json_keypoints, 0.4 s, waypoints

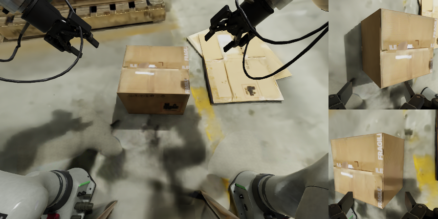R 470 -176 347, 1 50 -87, -1 -87 -50, 88. L 432 257 345, -1 -50 -86, -1 -86 50, 88. Camera 57 -3 709, 41 0 -91, 2 -100 1
{"right": {"points": [468.8, -235.2, 451.2, 470.7, -128.6, 374.0, 469.3, -222.5, 320.2]}, "left": {"points": [432.8, 316.8, 449.2, 431.4, 210.0, 372.4, 432.5, 303.2, 318.4]}}

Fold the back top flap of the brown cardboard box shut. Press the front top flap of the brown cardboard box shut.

{"done": true}
